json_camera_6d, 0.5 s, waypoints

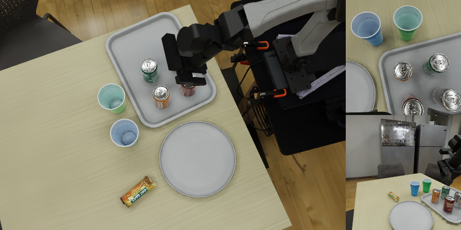R 39 -123 936, -56 33 76, -22 -94 25, 74. Camera 1104, -1 -25 -97
{"arm": {"position": [0.039, -0.123, 0.936], "rotation": [-0.799, 0.021, -0.601, -0.216, -0.943, 0.254], "gripper": 0.074}}

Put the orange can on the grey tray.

{"arm": {"position": [0.043, -0.122, 0.941], "rotation": [-0.814, 0.031, -0.580, -0.216, -0.943, 0.253], "gripper": 0.074}}
